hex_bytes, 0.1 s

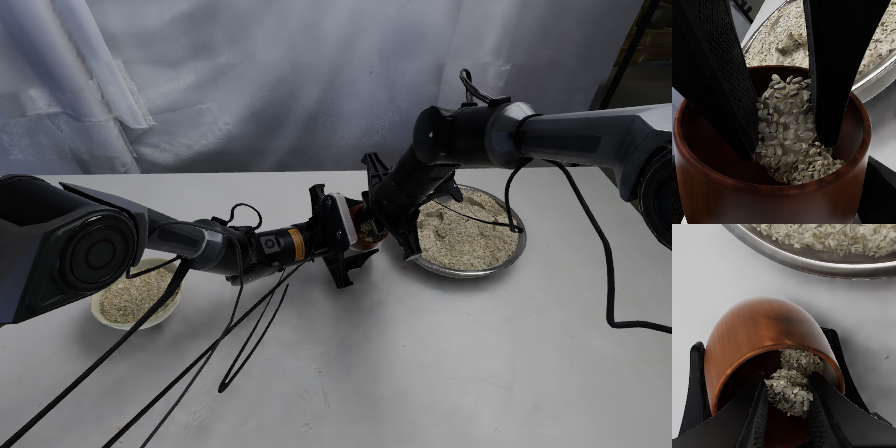R 49 407 448, -31 88 35, 33 45 -83, 20. L 38 439 475, 78 30 55, 27 63 -73, 75. Camera 495, -1 67 74, 100 2 0

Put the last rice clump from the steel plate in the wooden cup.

7FF7F9801800800800DBB80080080080080080066A
